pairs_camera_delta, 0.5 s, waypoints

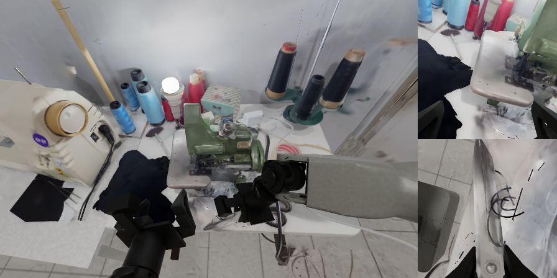R 87 212 527, -31 66 69, -25 -75 61, 26. L -94 130 402, 6 -50 86, 93 -28 -23, 89. Camera 565, -6 -61 -79

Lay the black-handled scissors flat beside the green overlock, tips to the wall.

R: position x=-1 y=+0 z=-1 rotation rx=+0.8 ry=+4.5 rz=+5.8 grip=-26 | L: position x=+0 y=+0 z=+0 rotation rx=+0.0 ry=+0.1 rz=+0.0
